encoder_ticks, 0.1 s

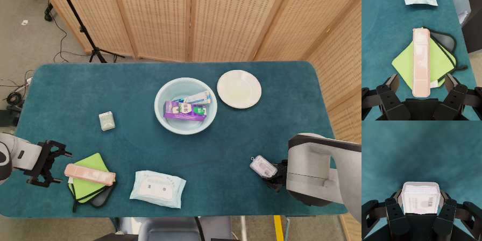R joints -34 13 13 -155 75 162 -9, 355 -371 22, 24 28 -93, -76 65 0, 57. L joints 0 -11 30 -156 -13 133 94, 319 378 141, -6 -33 -94, -99 16 0, 75. Camera 226 -29 856, 37 2 -93, 5 -100 0
1664,2198,2198,289,2900,3889,1951,57,2052,1922,2392,275,1897,3558,3114,75

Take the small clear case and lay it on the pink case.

1666,2138,2191,261,2826,3865,2031,17,2051,1920,2393,274,1896,3559,3114,75
